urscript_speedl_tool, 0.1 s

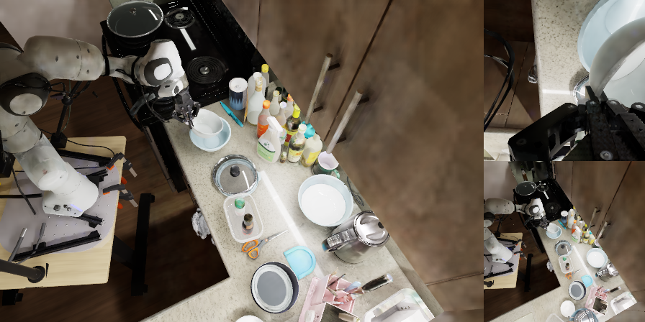R -191 1059 722, 21 89 -41, 87 3 50, 5. Camera 1185, 1 88 47, 100 -2 0

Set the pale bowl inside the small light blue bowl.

speedl(in_tool([0.041, 0.007, 0.090, 0.00, 0.00, 0.00]), a=5)
rq_move(255)
